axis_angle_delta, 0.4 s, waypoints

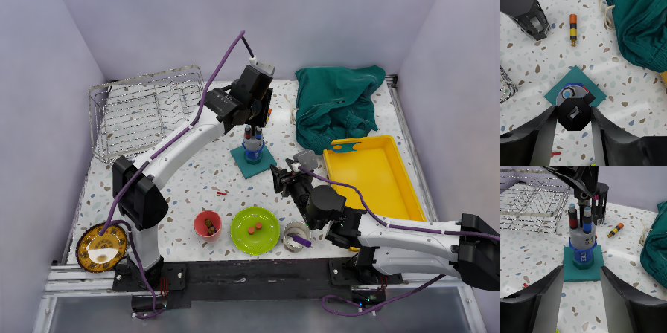R 239 -64 232, 92 38 -1, 38 -92 0, 40. L 389 -4 245, 69 -25 -68, -33 -94 0, 34. Camera -178 23 961, 49 -1 -87, -3 -100 0

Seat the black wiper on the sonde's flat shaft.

right position: 0.0 0.0 0.0; gripper: 4.1
left position: 0.0 0.4 0.2; rotation: 0.41 -0.44 0.80 0.6; gripper: 0.0
